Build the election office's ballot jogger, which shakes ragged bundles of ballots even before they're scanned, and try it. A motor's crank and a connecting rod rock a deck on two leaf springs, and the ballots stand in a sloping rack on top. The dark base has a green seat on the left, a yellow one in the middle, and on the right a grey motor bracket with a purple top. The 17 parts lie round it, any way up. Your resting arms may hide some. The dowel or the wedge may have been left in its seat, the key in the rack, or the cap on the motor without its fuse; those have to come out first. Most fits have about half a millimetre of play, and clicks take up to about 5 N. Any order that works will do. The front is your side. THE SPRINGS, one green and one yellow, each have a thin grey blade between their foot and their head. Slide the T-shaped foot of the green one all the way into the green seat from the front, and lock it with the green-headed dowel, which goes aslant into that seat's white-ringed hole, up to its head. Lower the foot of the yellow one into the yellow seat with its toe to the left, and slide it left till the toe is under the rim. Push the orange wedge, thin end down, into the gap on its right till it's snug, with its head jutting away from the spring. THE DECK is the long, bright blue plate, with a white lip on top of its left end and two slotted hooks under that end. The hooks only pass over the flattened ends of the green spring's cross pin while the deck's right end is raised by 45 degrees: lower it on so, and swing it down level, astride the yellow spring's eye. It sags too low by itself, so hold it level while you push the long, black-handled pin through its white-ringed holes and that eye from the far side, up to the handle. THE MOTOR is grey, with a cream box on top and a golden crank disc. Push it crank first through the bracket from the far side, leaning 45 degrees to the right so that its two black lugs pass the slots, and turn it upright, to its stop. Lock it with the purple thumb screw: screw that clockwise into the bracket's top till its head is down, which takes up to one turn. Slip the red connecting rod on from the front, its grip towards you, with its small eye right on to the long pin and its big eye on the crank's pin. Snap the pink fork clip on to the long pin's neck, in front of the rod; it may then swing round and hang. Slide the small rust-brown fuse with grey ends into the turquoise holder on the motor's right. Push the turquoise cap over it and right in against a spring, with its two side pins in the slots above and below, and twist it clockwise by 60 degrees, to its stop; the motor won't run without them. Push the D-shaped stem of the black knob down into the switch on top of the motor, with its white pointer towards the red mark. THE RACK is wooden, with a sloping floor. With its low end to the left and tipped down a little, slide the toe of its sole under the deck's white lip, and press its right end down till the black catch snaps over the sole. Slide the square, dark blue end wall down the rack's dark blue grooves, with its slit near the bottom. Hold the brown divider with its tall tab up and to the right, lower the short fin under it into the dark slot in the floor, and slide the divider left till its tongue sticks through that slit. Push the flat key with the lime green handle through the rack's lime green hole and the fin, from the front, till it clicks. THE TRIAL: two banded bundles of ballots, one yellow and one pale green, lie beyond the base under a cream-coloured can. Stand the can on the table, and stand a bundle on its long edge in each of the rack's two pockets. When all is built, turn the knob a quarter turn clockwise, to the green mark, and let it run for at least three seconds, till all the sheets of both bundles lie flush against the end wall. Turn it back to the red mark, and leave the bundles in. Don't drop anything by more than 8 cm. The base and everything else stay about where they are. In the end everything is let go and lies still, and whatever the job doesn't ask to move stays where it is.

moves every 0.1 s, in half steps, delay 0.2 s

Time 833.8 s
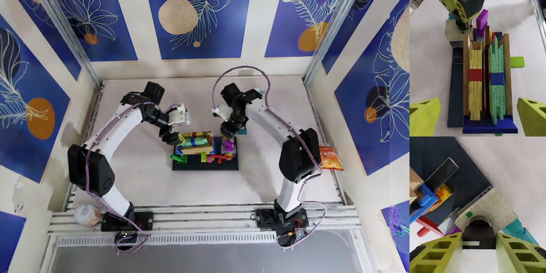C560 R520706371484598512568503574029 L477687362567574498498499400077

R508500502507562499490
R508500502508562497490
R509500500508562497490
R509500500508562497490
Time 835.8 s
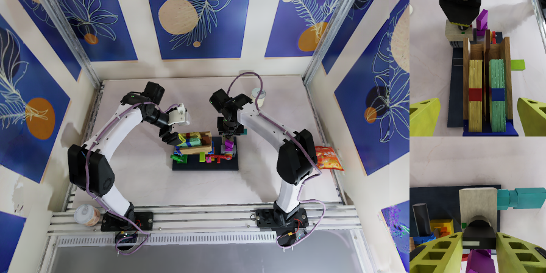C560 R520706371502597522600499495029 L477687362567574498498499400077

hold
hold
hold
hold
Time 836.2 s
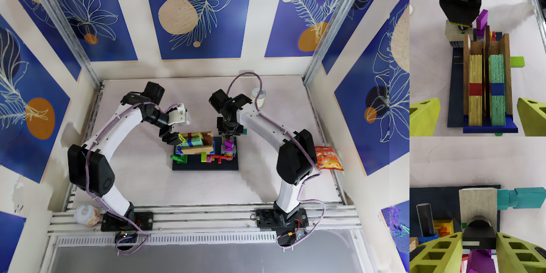C560 R520705371503597523600498495029 L477687362567574498498499400077

hold
hold
hold
hold
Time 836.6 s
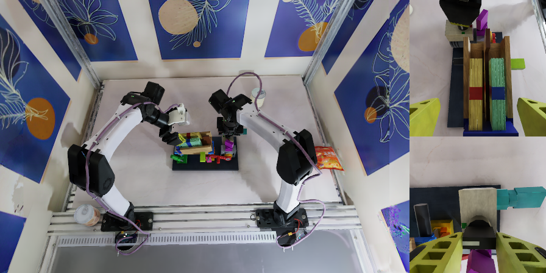C560 R520705371503597523600498495029 L477687362567574498498499400077

hold
hold
hold
hold
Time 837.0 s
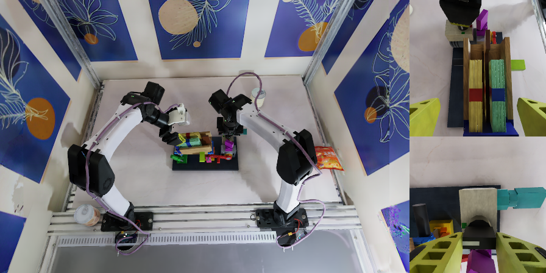C560 R520706371503597523600498495029 L477687362567574498498499400077

hold
hold
hold
hold
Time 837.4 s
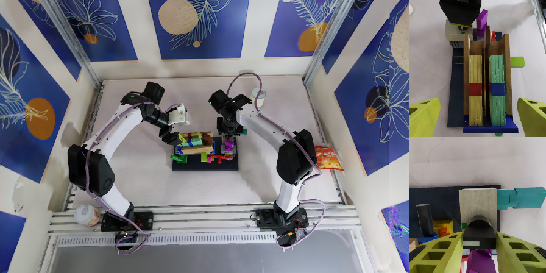C560 R520706371503597523600498495029 L477687362567574498498499400077

hold
hold
hold
hold
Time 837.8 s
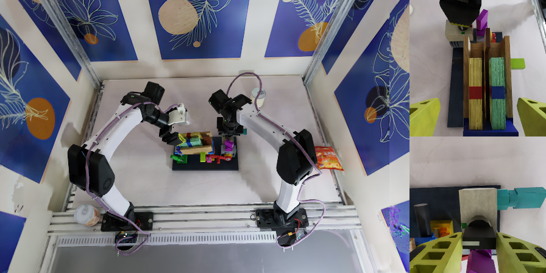C560 R520706371503597523600498495029 L477687362567574498498499400077

hold
hold
hold
hold
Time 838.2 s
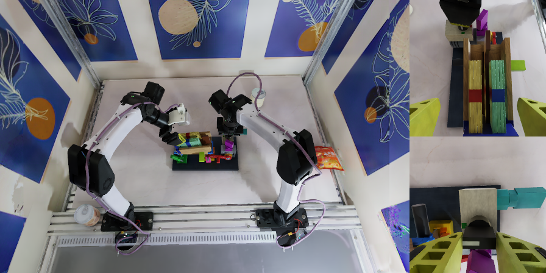C560 R520706371503597523600498495029 L477687362567574498498499400077

hold
hold
hold
hold
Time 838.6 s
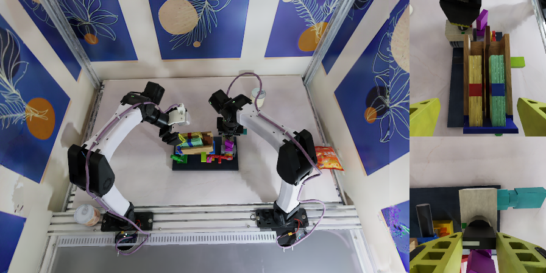C560 R520706371503597523600498495029 L477687362567574498498499400077

hold
hold
hold
hold
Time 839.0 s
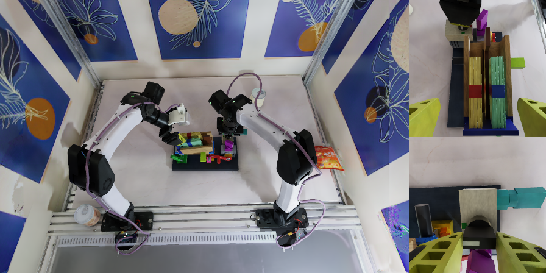C560 R520706371503597523600498495029 L477687362567574498498499400077

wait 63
R499500502500490500490
R498498504499480502490
R496500503499464502490
R494498504499452502490
R495498502501444503490
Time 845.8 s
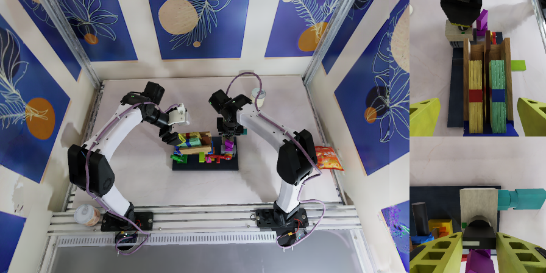C560 R520706371502597523600498500029 L477687362567574498498499400077

R493498501501440503490
R494500499501440503490
R494500499501438503490
R495500497501438503490
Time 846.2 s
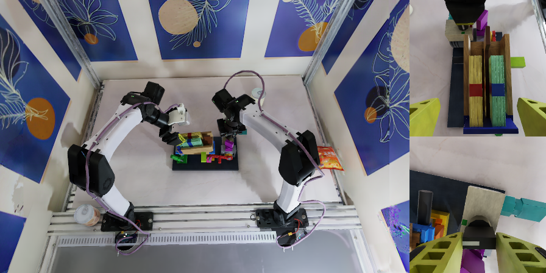C560 R520706371497598522597498523029 L477687362567574498498499400077

R495500497501438503490
R495500496499438502490
R495500496499438502490
R498500495499438502490
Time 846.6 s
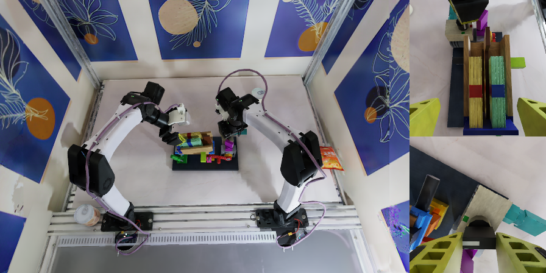C560 R520706371490598520588499548029 L477687362567574498498499400077

R498500495499438502490
R498500495499438502490
R498500495499438502490
R498500495498438504490
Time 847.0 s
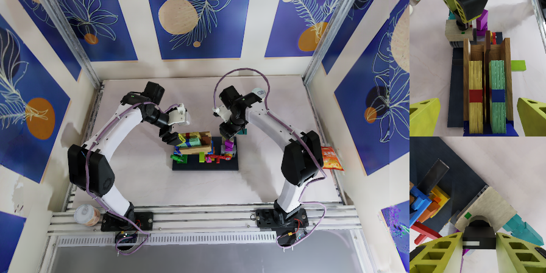C560 R520706371485597516571500570029 L477687362567574498498499400077

R498500495497438501490
R498500495497438501490
R498500495496438500490
R499500493496438500490
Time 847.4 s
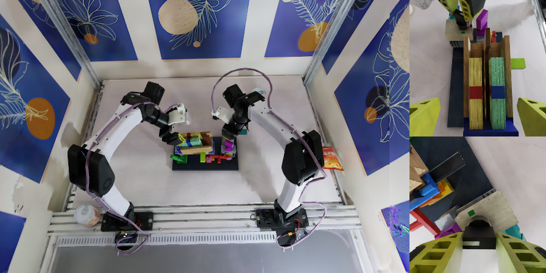C560 R520706371479597512550500587029 L477687362567574498498499400077

R499500493496438500490
R500500496496444500490
R500500496494448499490
R502500496495456497490
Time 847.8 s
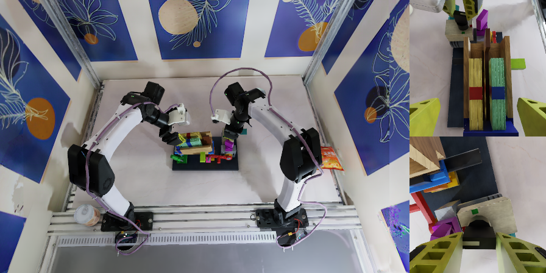C560 R520706371476597507525500597029 L477687362567574498498499400077

R501500498496462498490
R501500498496470500490
R500500500496474500490
R502500501496482500490
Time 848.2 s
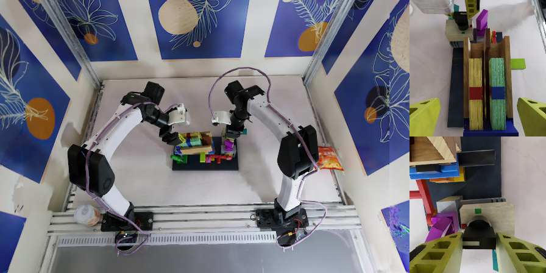C560 R520706371476597502506500600029 L477687362567574498498499400077

R501500503496488498490
R501500503496492498490
R501500503496494498490
R501500503496494498490
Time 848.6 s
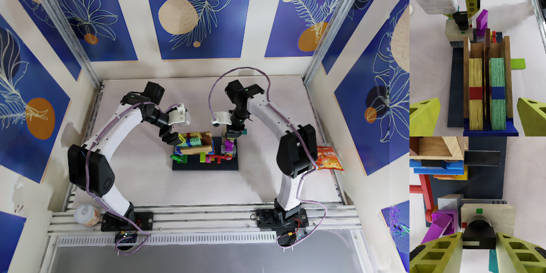C560 R520706371476597500499500600029 L477687362567574498498499400077

hold
hold
hold
hold
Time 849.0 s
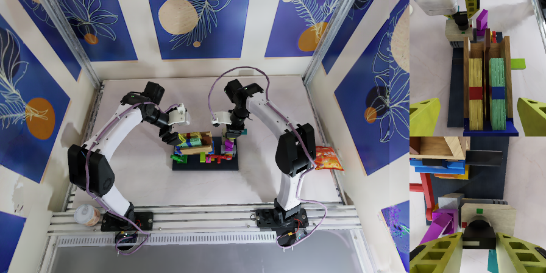C560 R520706371477597498497501600029 L477687362567574498498499400077

hold
R497500501502502501517 L495496497
R495500497502502501517 L490494493497502501500
R496500494502502501516 L482486491
